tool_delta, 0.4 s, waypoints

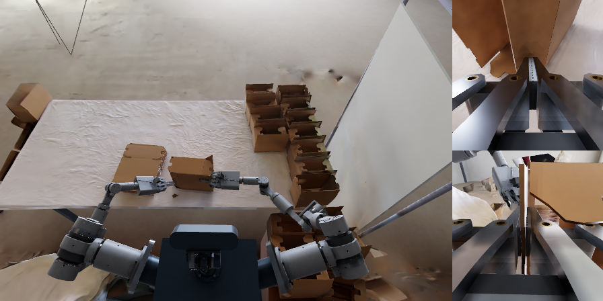R -126 1161 604, -99 10 9, 9 0 100, 2. L -306 1239 617, 74 57 35, 43 0 -90, 0. Camera 1306, 0 83 56, 100 0 0

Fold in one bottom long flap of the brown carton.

R500500500500500500498 L510488514500500500500
